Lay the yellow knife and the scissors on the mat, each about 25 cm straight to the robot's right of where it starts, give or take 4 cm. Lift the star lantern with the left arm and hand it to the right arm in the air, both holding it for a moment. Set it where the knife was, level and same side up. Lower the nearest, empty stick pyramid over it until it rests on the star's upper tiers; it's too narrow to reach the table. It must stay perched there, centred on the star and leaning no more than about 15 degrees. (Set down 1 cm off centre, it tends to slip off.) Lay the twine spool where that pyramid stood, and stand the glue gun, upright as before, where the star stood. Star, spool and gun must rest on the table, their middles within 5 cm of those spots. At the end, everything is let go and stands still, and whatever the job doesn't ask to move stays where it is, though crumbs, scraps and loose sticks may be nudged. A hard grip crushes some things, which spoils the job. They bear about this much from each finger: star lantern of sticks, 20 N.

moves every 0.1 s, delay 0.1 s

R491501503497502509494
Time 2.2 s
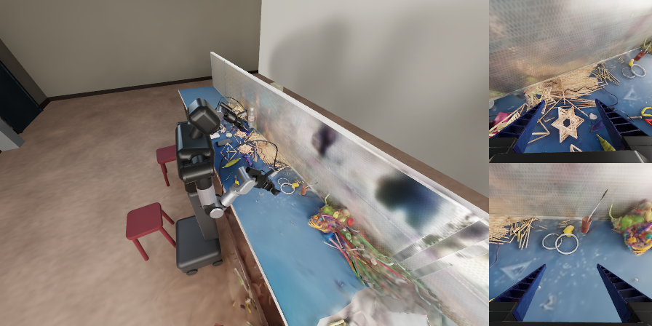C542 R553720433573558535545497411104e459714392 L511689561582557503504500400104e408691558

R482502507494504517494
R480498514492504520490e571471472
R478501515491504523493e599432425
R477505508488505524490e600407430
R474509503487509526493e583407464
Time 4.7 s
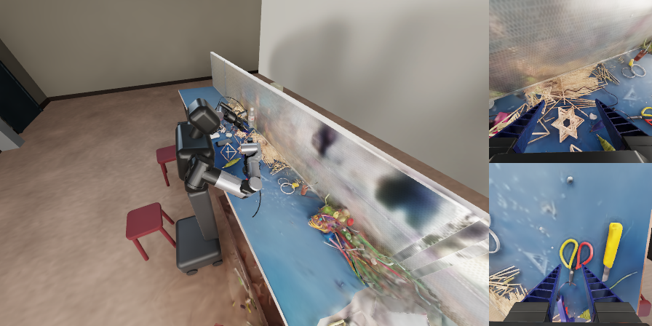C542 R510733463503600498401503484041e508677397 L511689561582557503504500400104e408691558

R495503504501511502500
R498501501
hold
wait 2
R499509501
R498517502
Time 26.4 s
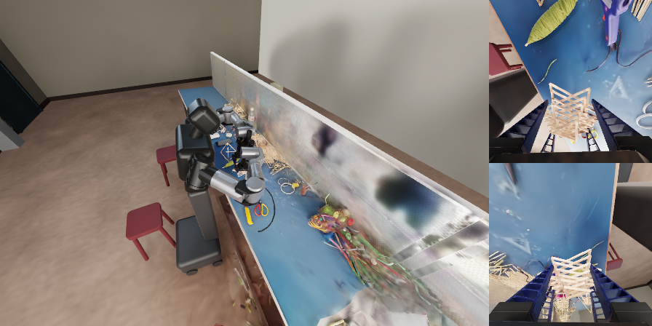C542 R496718463483594529402488484073e509655373 L493719482488599498598512517090e469647543

hold
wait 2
L500494503
L499488505
L498479509
L497474512
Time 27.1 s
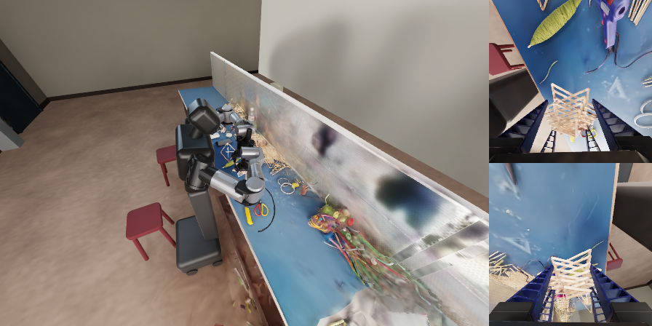C542 R496718463483594529402488484073e509655372 L492714484488599499598512517091e466644546

R497506494 L493474522
R495512489 L487476531499501499500e474477526
R490518482 L479486542500502497495e462479535
R488522477 L474496549501503496495
R485528473500501500500 L470501550500503498493
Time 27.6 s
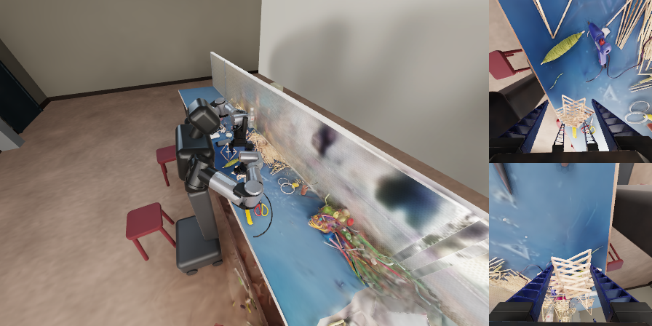C542 R494725457484594529402488485073e506657367 L485705503492600499599508515087e451636558

R484532471 L471500550500502498493
R484535476 L471501550500502497493
R489535484 L470502549500502497493
R493529491 L473504546501502498493
R496524495e494518499 L476505542501502498493
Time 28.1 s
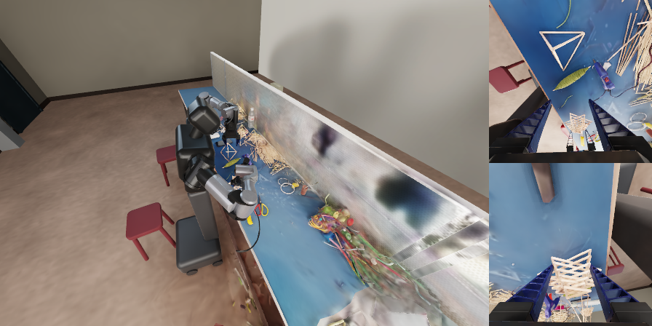C542 R489741447485594530402488486073e499661358 L470705529497600500599503510075e422630569

R498517499e496515501 L480506535500501498493
R499511499 L482507530500500499493
R500505500 L486507522500500500493
R499502500 L490506516500500500493
L495504508500500500493
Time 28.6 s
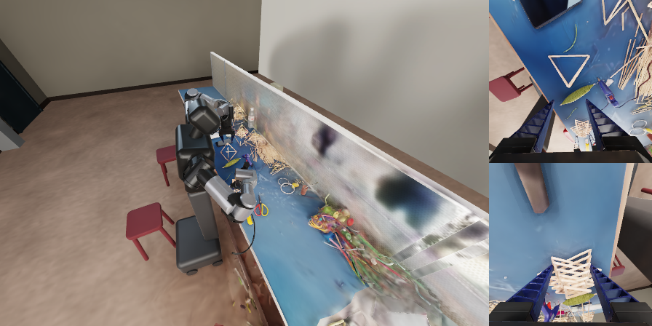C542 R488746447484594530402488486073e497666357 L463708543500600500600500508064e404625569

L498502503500499500493
hold
hold
hold
hold
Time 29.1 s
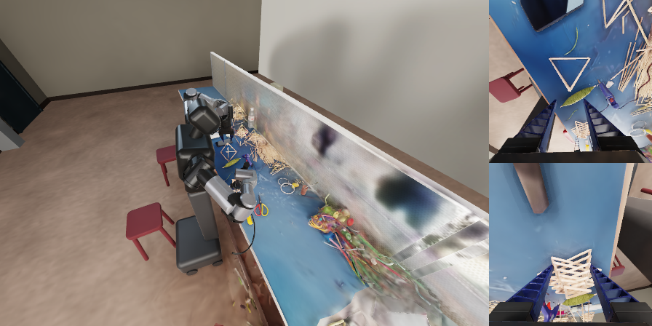C542 R488746447484594530402488486073e497666357 L463709544500600500600500509056e402624568

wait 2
R500500500500500500523 L500500500500500500494
R500500500500500500523 L500500500500500500494
R500500500500500500514 L500500500500500500488
L500500500500500500488
L500500500500500500488
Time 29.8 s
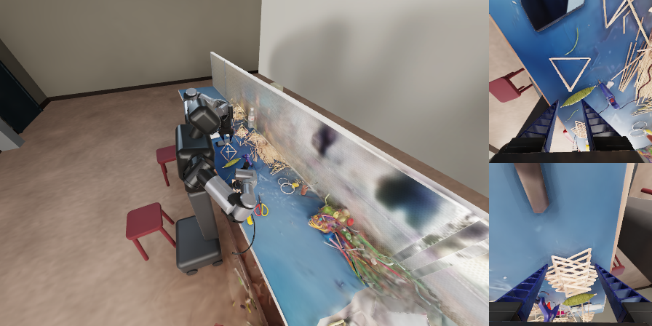C542 R488746447484594530402488486095e498666357 L463709544500600500600500509044e402624568

L500500500500500500488
L500500500500500500490
L500500500500500500494
hold
hold
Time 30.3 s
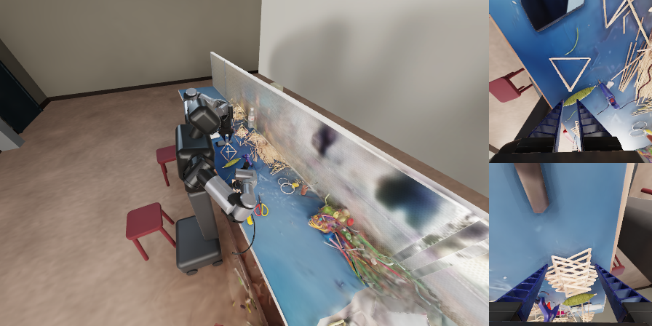C542 R488746447484594530402488486095e497665357 L463709544500600500600500509028e403624568

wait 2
R501494498 L499511501
R502488496 L499522501
R505479492 L497525499
R506473489 L498523499
R514471481499495498500 L499517499
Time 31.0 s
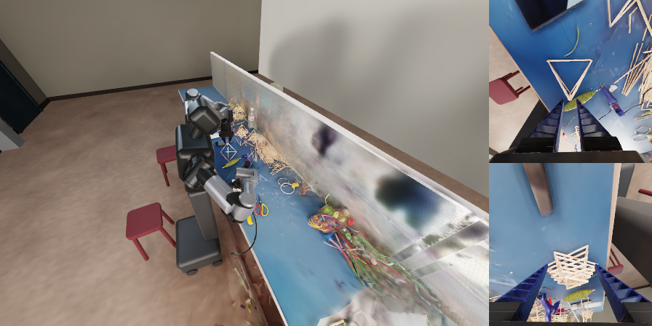C542 R490738444484594529402487486095e496659354 L463718545501600501600499509028e404625569

R519471474498490496500 L498511498
R529473465497487494500 L499505498500500500494
R533476459496484493500 L500502499500500501494
R534479460496486493500 L500500499499500501488
R531480464497487494500 L501500500499500500488
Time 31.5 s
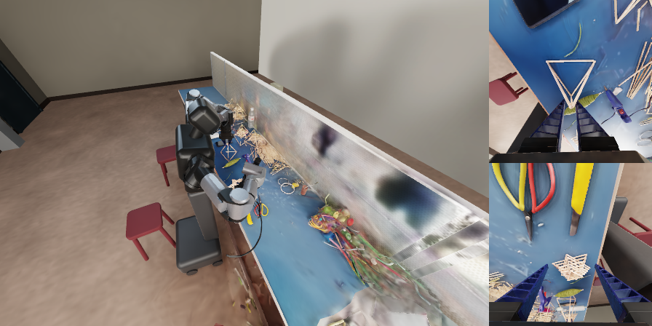C542 R502726425486597520408495461095e492645348 L462720544499600500600501509019e405627570

R525484470498489495500e490489492 L501500501500500499490
R521486474498491496500e492493494 L500500501500499500492
R514490480498493497500 L500500500500500500494
R512492485498496498500 L500500499500500500495
R505496493 L501495499
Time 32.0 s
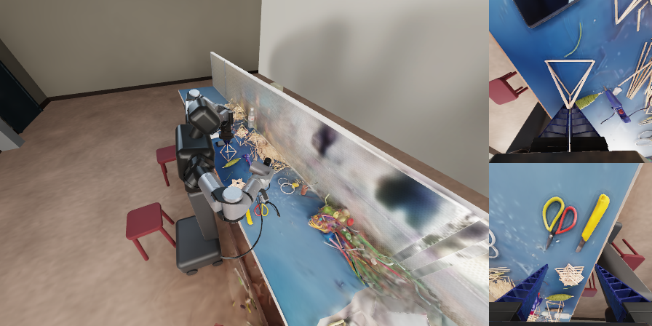C542 R512720414490598515416499446095e488640345 L462720545500600500600500510004e405627569

R502498498 L501491500
R500499500 L502483500
L502478501500500499504
L503474502
L503472502
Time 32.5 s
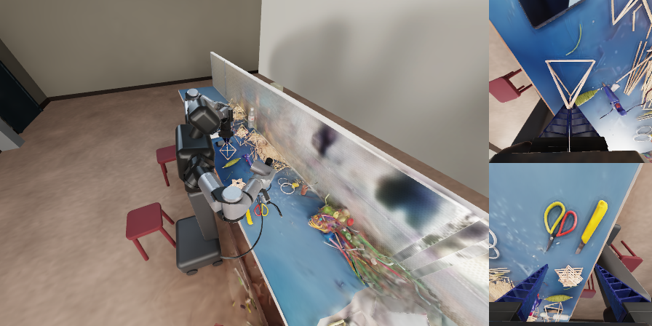C542 R513719413490599514416499446095e488639345 L461712544499600499600501509004e403625569

L503482502
L503494502
hold
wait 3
L503496491
L505493482
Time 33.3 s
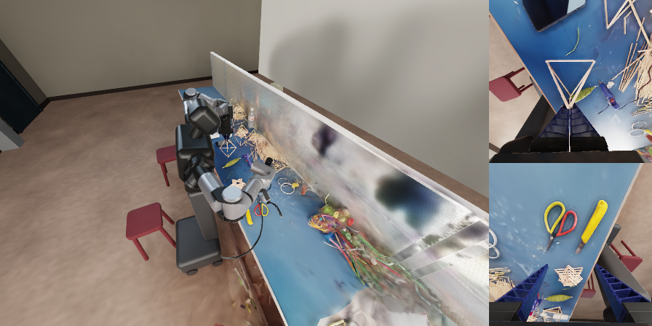C542 R513719413490598514416499446095e488639345 L462708544500600500600500510004e403624568

L508491471
L509490465
L512489455500501500500
L513489449
L515491444500501500500
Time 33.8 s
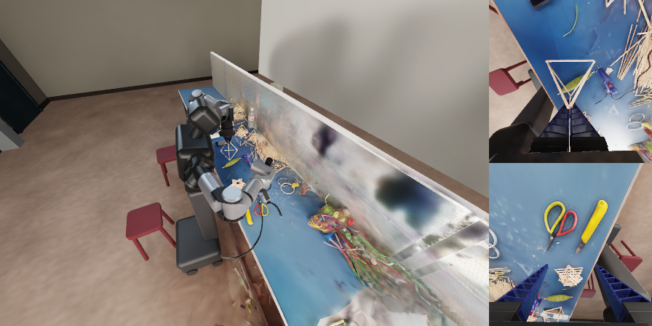C542 R513719413490598514416499446095e488639345 L468703524499600500599501512004e420628568

L515493442
L516496442
L516499442500500499500e565512471
L515500442e560509464
L516499441
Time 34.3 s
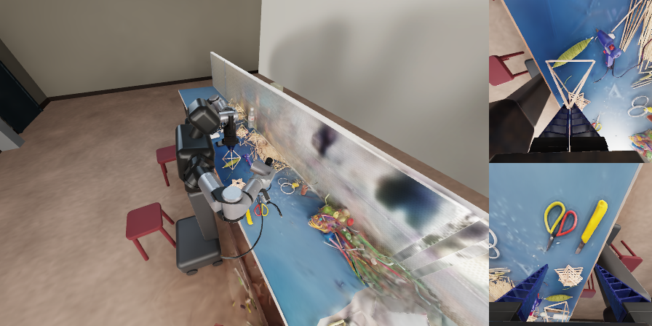C542 R513719413490598514416499446095e488639345 L475701496499600499599501513004e450634559

L516500443500500500500
L516502443
L515503447
L513503451500499501500
L511503459
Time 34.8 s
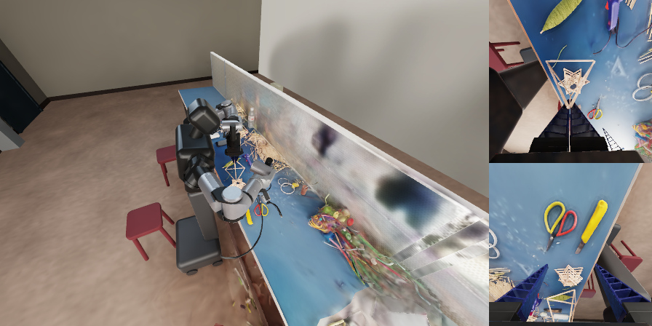C542 R513719413490598514416499446095e488639345 L483702465499600499599501513004e472634534

L510504465
L508503475
L506503481
L503502490e501495492
L500501497e499495499
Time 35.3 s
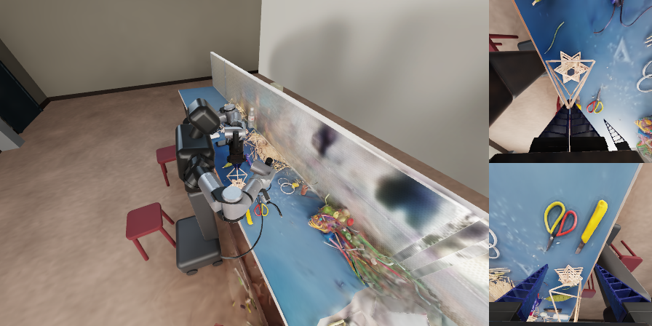C542 R513719413490598514416499446095e488639345 L487703453499600499599501513004e477635521

hold
hold
hold
L500508502500499500500
L500513502
L499514503
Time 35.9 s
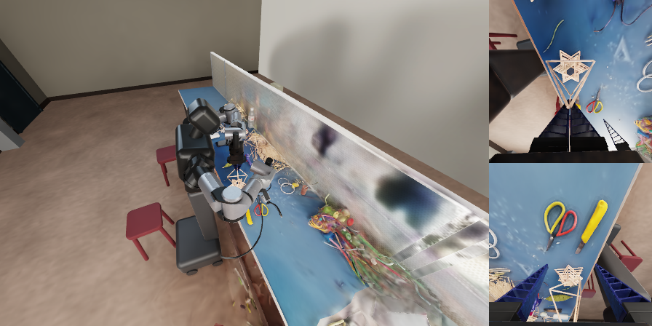C542 R513719413490598514416499446095e488639345 L487705453499600499599501514004e477634521

L499510501
L498508501
L498508500
L498507500
L498507500
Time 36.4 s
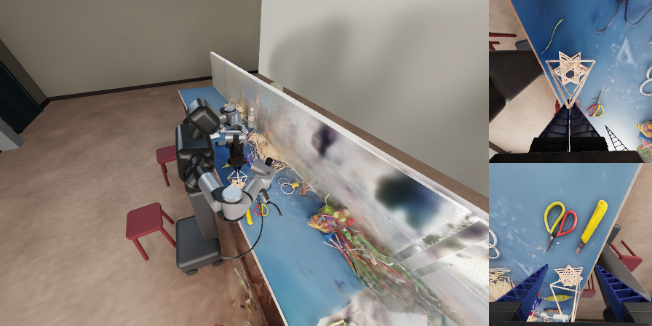C542 R513719413490598514416499446095e488639345 L487709453499600499599501515004e478637521

L499506499
L498506499
L499506499
L499505500
L498503500
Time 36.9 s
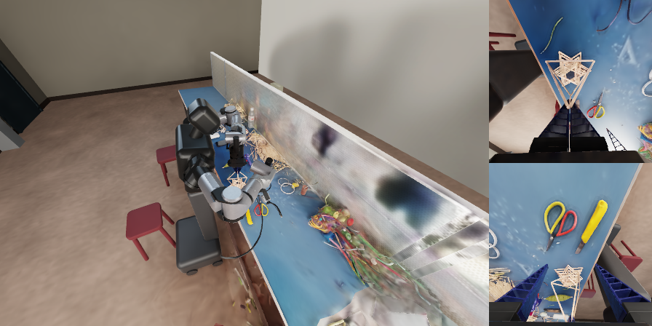C542 R513719413490598514416499446095e488639345 L487711453499600499599501515004e478638521

L498502500
L499501500
hold
L499501500500500500536
L499501500500500500536
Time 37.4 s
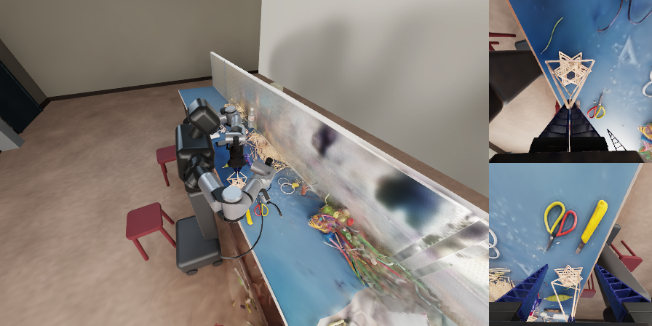C542 R513719413490598514416499446095e488639345 L487712453499600499599501515015e478638521

L499501499500500500524
L500500499500500500506
hold
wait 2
L500494500
L500487500
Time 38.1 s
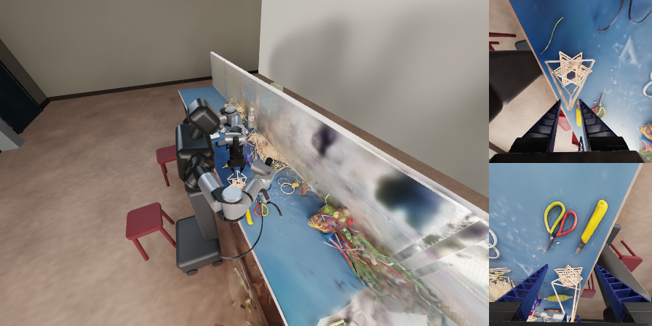C542 R513719413490598514416499446095e488639345 L486711453499600499599502514039e478637522

L501476501
L502470502
L499474515500504499500
L495481527500509499500
L489491543500515499506
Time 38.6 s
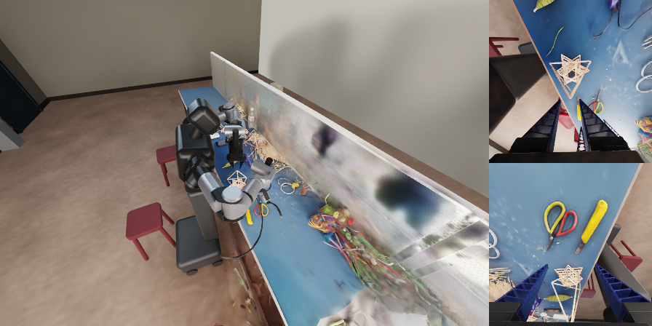C542 R513719413490598514416499446095e488639345 L486700459499600499600501508039e474633528

L486497553500520499506
L484503558500521500506
L484506558500521500500
L484516556500521500505e460507547
L485524553500521500500e458508542
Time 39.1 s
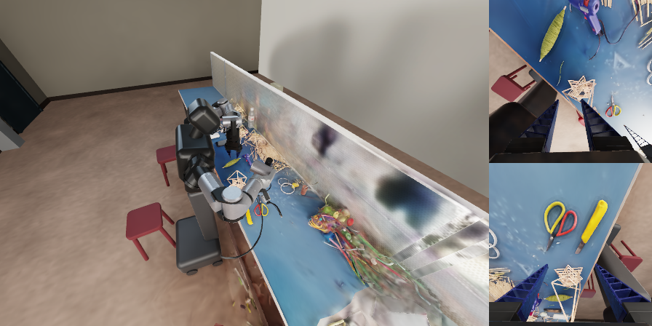C542 R513719413490598514416499446095e488639345 L479701485500600499596500472047e461635550

L485535548501520500506
L486542543501520500500
L486543536501519501505
L488541532500518502500
L490534527500515501500
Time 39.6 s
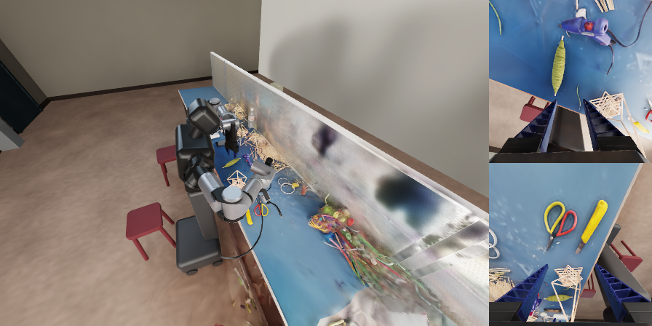C542 R513719413490598514416499446095e488639345 L474722509501600500575499434056e442642566

L491529524500511501500
L493521516500509501500
L495516513500506501500
L498508507
L498503503e497505501
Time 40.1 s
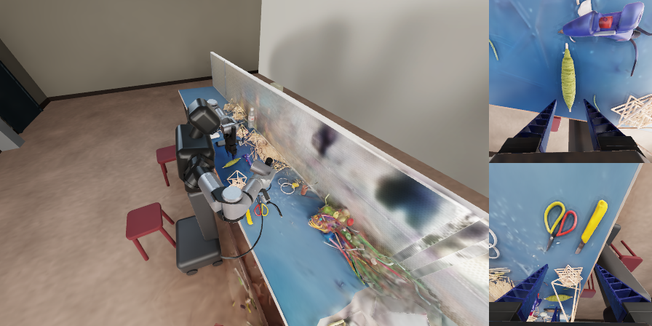C542 R513719413490598514416499446095e488639345 L471732517500600500565500424056e435646569

Le499505501
hold
hold
hold
L502508501
L502517501501499499500
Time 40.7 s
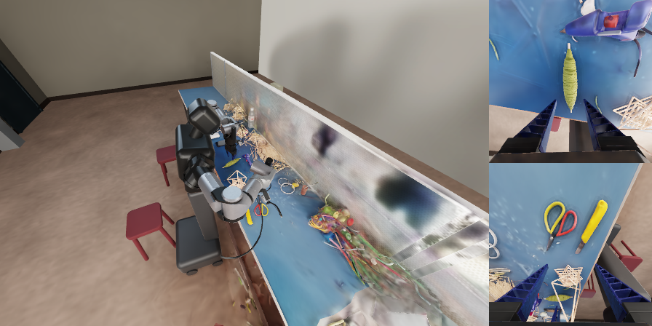C542 R513719413490598514416499446095e488639345 L471733517500600500565500424056e434647569

L499525501
L498527500
L498523501
L498517500
L499512500
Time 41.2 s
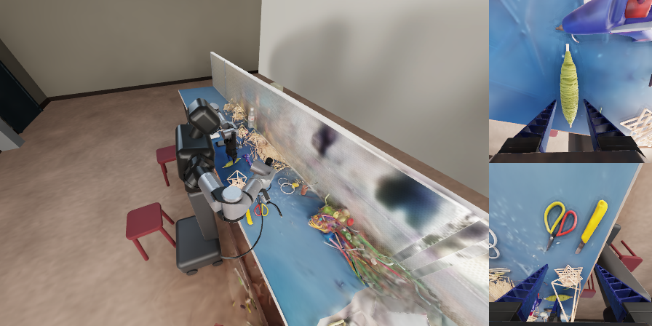C542 R513719413490598514416499446095e488639345 L472744518501600501566500424056e436653569

L499508500
L499505501500499501460
L499502501500499501460
L499501500500500501460
L499501500500500500466
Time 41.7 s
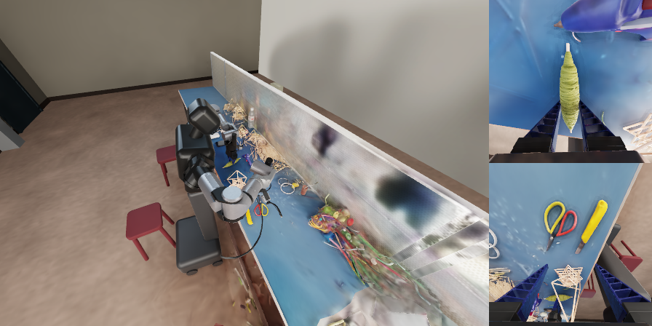C542 R513719413490598514416499446095e488639345 L472746518501600501566500425035e436655568

L499501501500500500466
L499501501500500500466
L499494501
L499487500
L502476500
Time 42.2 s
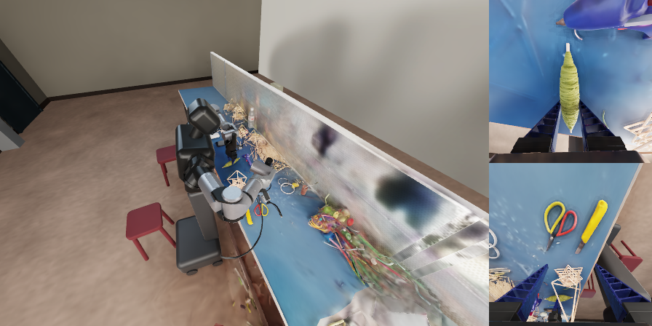C542 R513719413490598514416499446095e488639345 L471744518500600501566501425035e435653569

L503469500
L504479500
L504493500e498501501
Le498505501
hold
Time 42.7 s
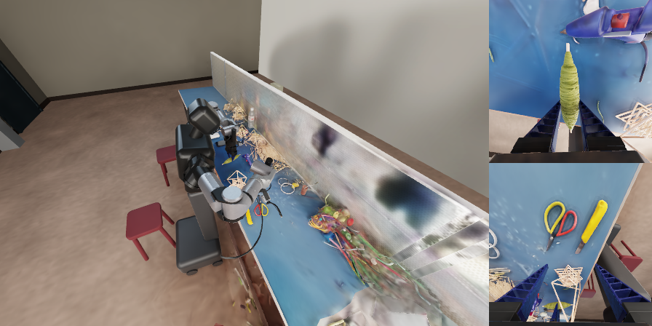C542 R513719413490598514416499446095e488639345 L471736518500600501566500425035e434650569

hold
hold
L499499508
L496498518
L492498530
L491498536
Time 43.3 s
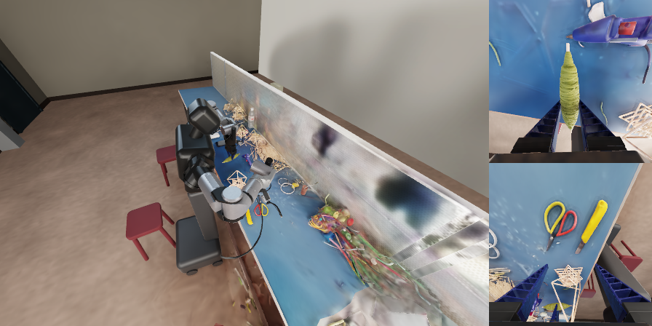C542 R513719413490598514416499446095e488639345 L470736523501600501565500424035e430647571

L489498545
L488498551
L489506546
L491515539
L492522523
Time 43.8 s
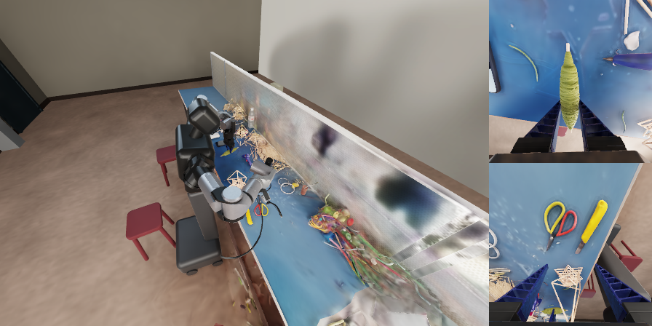C542 R513719413490598514416499446095e488639345 L465738546501600500565499424035e414639573

L495525513
L497520503
L497513502
L499506501
L499503501
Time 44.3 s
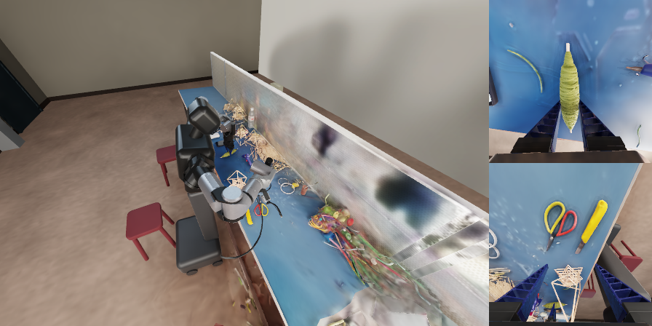C542 R513719413490598514416499446095e488639345 L464745549501600501565500424035e414641573

hold
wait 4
L499500500499500501522
L499500500499500500522
L500500500500500500518
hold
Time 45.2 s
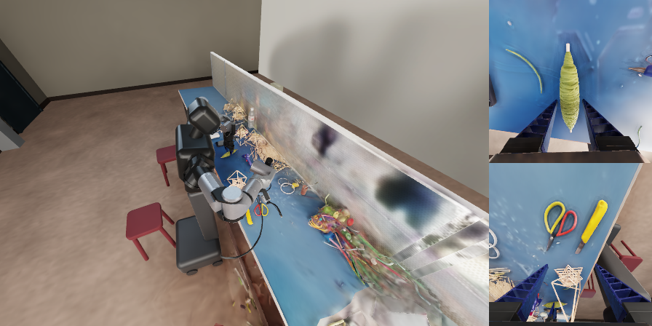C542 R513719413490598514416499446095e488639345 L464746549501600500566500425055e414641573

hold
hold
hold
L501492500
L501485500
L504474500500497499500
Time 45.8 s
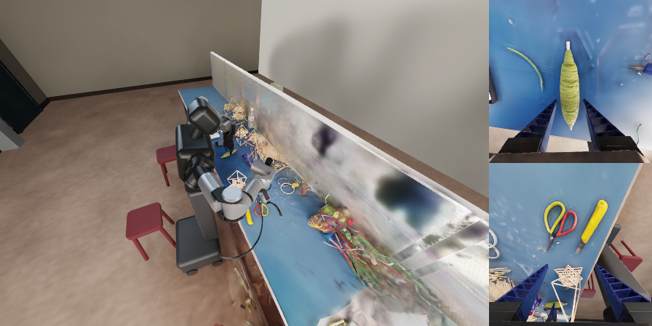C542 R513719413490598514416499446095e488639345 L463743549500600500566500425055e414640573

L506468498500494500500
L514466494501484499500
L520467490501474499500
L524471487500472499500
L528475486500471499500
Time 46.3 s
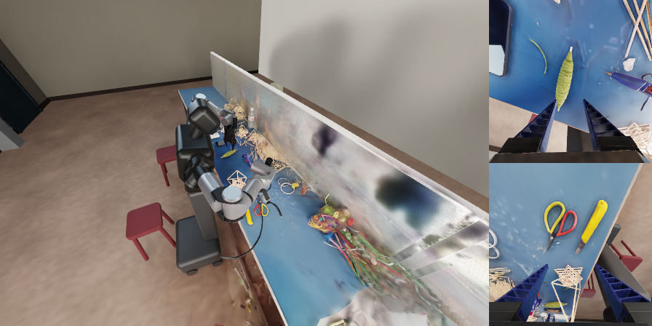C542 R513719413490598514416499446095e488639345 L470727545500600500588500452055e416637572

L531481484500471500500
L534486482500471500500
L534490481500471499500
L534492481500471499500
L535494481500472500495e534519491
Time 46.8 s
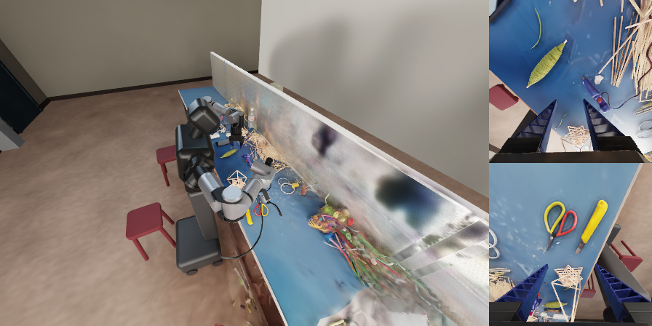C542 R513719413490598514416499446095e488639345 L486720535500600500600500507055e430642570

L535496481500472500500e535519489
L533497481500471499500
L532497483500472499500
L525498486500479500500
L519499490500484501500
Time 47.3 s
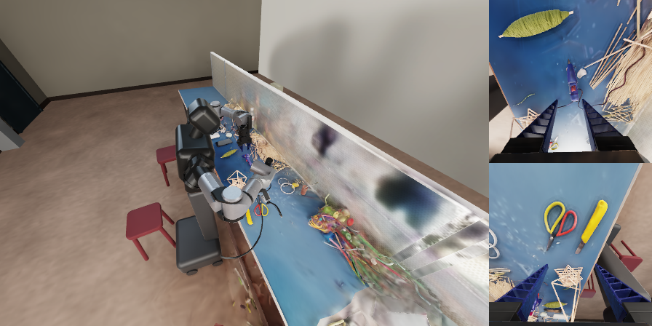C542 R513719413490598514416499446095e488639345 L502719525500600499585500553051e445648565

L510499496500491501500
L503500500
hold
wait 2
L500510499
L501520498501499500500
